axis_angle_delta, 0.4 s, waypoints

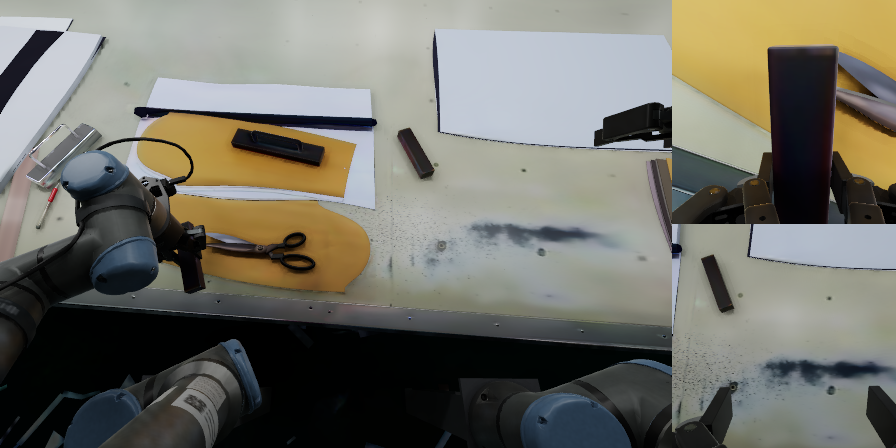R 373 -391 404, 44 -1 -90, -2 -100 0, 87. L 317 334 76, -2 -2 -100, 33 -94 1, 39. Camera 74 7 759, 43 0 -90, 1 -100 0

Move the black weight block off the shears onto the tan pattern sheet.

left position: -1.1 9.7 0.2; rotation: -0.04 0.04 1.00 34.7; gripper: 0.0
